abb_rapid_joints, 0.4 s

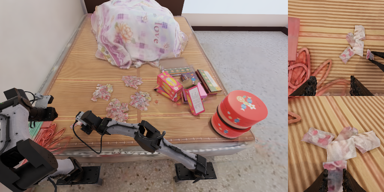R joints 67 160 137 -11 1 1, 280 349 30, 34 75 -58, 91 -41 0, 19. L joints 37 77 70 -62 14 33, 259 458 182, 42 1 -91, 3 -100 0, 39. Camera -102 -9 801, 62 -4 -78, -3 -100 2
T_ROB_R: MoveAbsJ [67.1,159.9,136.6,-11.4,0.8,1.0], vmax, fine, tool0;
T_ROB_R: g_MoveTo 18.9;
T_ROB_L: MoveAbsJ [37.4,77.0,69.7,-61.9,14.2,32.5], vmax, fine, tool0;
T_ROB_L: g_MoveTo 39.1;

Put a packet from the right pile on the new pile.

T_ROB_R: MoveAbsJ [67.5,161.1,137.3,-9.5,0.2,0.0], vmax, fine, tool0;
T_ROB_R: g_MoveTo 39.2;
